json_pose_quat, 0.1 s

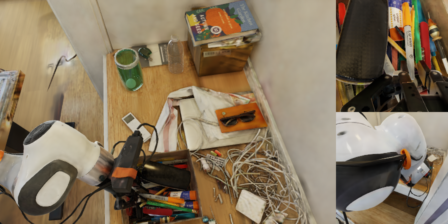R 652 -294 95, 53 -30 -79, -20 -95 23, 22. Camera 720 -371 769, 3 46 -89, 100 -7 0
{"arm": {"position": [0.652, -0.294, 0.095], "rotation": [0.140, 0.944, -0.061, 0.291], "gripper": 0.022}}

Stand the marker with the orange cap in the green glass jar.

{"arm": {"rotation": [0.141, 0.944, -0.061, 0.291], "gripper": 0.000}}
